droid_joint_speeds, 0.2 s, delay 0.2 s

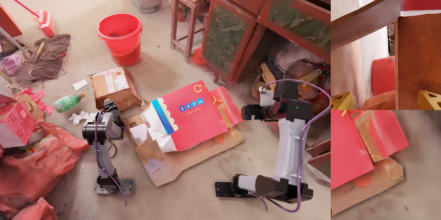R joints -12 77 98 -84 -5 -11, 274 -354 318, 47 0 -88, 0 -100 0, 93. L joints 2 122 38 80 -31 -90, 457 411 104, 83 55 -5, 6 0 100, 51. Camera -115 21 966, 53 3 -85, 3 -100 -2

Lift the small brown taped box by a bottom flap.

[0.00, 0.00, 0.00, 0.00, 0.00, 0.00, 0.00, 0.01, -0.26, 0.05, -0.30, 0.01, 0.00, 0.46]
